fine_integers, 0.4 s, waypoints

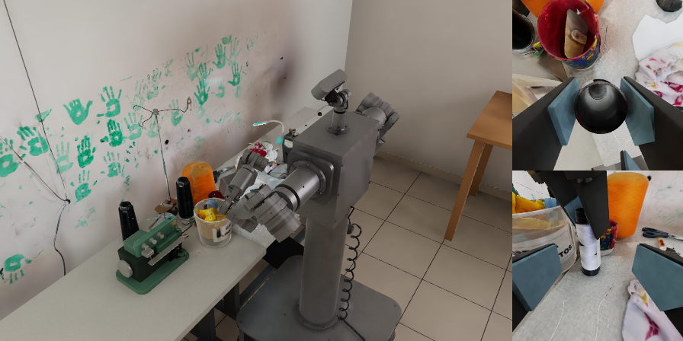R 376 -31 114, 86 37 -34, 40 -92 0, 71. L 444 11 123, 35 -12 -93, -33 -94 0, 38. Camera -546 1206 1314, 49 -67 -56, -81 -59 0
37626,-3067,11440,-23499,-4851,-16433,7113,44363,1135,12266,29853,-5070,5701,3806

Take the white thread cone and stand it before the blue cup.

37628,-3067,11436,-23500,-4852,-16434,7150,44537,1134,12080,29808,-5155,5803,2538
